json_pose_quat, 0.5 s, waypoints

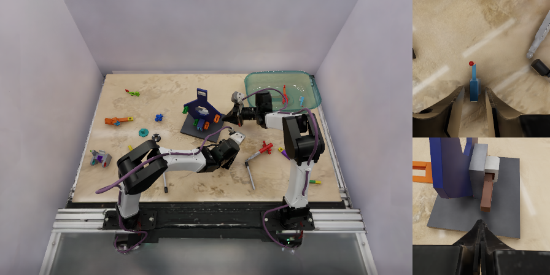R 431 -72 72, 17 95 -26, 98 -18 -3, 0. L 258 -79 26, 57 -39 -72, -58 -82 -1, 29. Camera -155 12 954, 48 0 -87, 0 -100 0
{"right": {"position": [0.431, -0.072, 0.072], "rotation": [0.398, -0.615, -0.500, -0.461], "gripper": 0.000}, "left": {"position": [0.258, -0.079, 0.026], "rotation": [0.109, 0.884, -0.283, 0.355], "gripper": 0.029}}

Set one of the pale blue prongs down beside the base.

{"right": {"rotation": [0.399, -0.615, -0.500, -0.461]}, "left": {"position": [0.261, -0.082, 0.028], "rotation": [0.117, 0.881, -0.285, 0.360], "gripper": 0.028}}
